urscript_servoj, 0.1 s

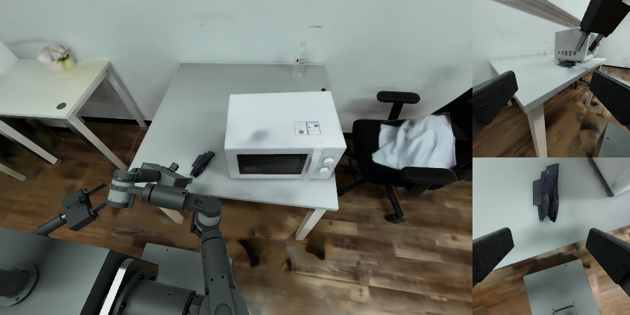R joints 162 -115 15 71 36 -112 -82, 498 -62 864, 47 -14 -87, -30 -96 -1, 86. L joints -43 -80 92 -117 59 -41 -59, 387 268 830, 73 -69 0, -69 -73 0, 86. Torso joints 497. Base. Camera 130 -437 1642, 53 17 -83, 18 -98 -9
servoj([2.8311, -2.0043, 0.2613, 1.2472, 0.6366, -1.9518, -1.4225]) # right
rq_move(0) # right
servoj([-0.7562, -1.3898, 1.6039, -2.0487, 1.0380, -0.7121, -1.0306]) # left
rq_move(0) # left
set_torso([0.497])
set_base([0.000, 0.000, 0.0000])

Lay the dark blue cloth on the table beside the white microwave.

halt
